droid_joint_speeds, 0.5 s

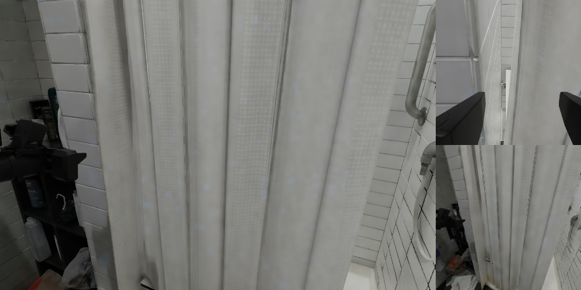R joints 69 81 49 20 23 4, 224 387 252, 69 69 -19, 71 -70 2, 48. Camera 348 -258 481, 33 88 -34, 94 -35 0

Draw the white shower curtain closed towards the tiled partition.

done
